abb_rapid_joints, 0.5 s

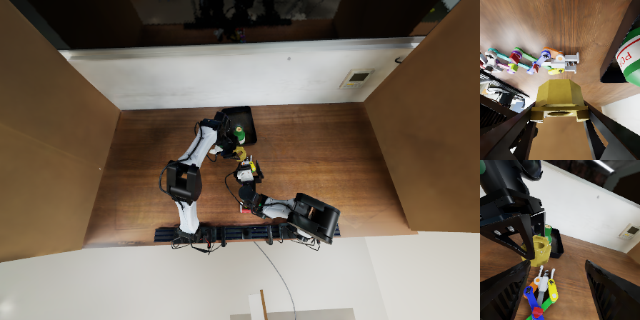R joints 61 97 29 56 65 -6, 299 -16 167, 99 -7 -10, -4 -95 31, 78. L joints -18 120 101 -68 36 -104, 368 28 140, -14 -57 -81, 99 -12 -9, 61. Camera 28 26 910, 37 0 -93, -4 -100 -1
T_ROB_R: MoveAbsJ [61.0,97.3,28.5,56.3,64.5,-5.6], vmax, fine, tool0;
T_ROB_R: g_MoveTo 78.2;
T_ROB_L: MoveAbsJ [-18.0,119.7,101.5,-67.6,35.7,-103.5], vmax, fine, tool0;
T_ROB_L: g_MoveTo 60.8;

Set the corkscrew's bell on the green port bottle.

T_ROB_R: MoveAbsJ [57.4,102.5,28.5,63.9,64.6,-9.4], vmax, fine, tool0;
T_ROB_R: g_MoveTo 78.1;
T_ROB_L: MoveAbsJ [-20.3,120.9,103.7,-62.5,46.0,-108.5], vmax, fine, tool0;
T_ROB_L: g_MoveTo 20.2;
